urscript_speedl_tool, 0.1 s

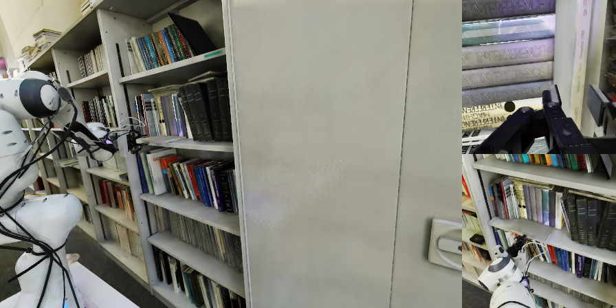R -480 152 1232, 66 5 75, -4 100 -4, 33. Camera 611, -2 21 98, 100 8 0

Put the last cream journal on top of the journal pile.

speedl(in_tool([-0.001, 0.014, 0.055, 0.03, -0.01, 0.00]), a=5)
rq_move(161)
